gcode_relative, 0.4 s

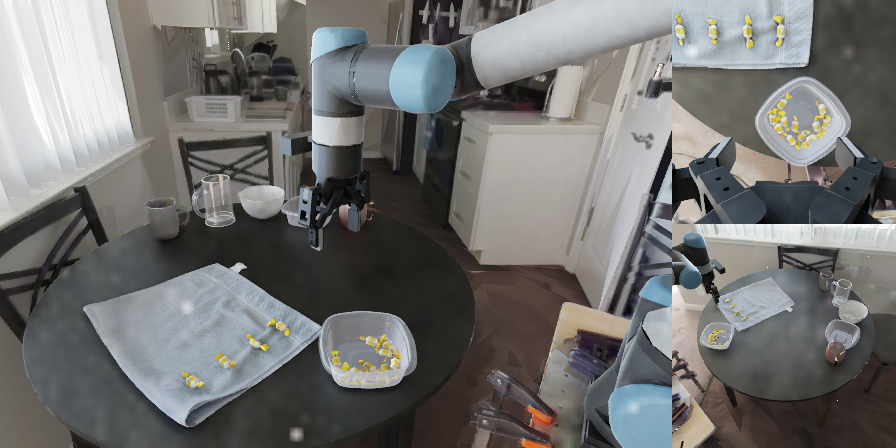R 470 90 268, 0 1 -100, -12 -99 -1, 85. Camera 143 575 551, 51 -76 -41, -83 -56 1

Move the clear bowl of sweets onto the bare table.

M2
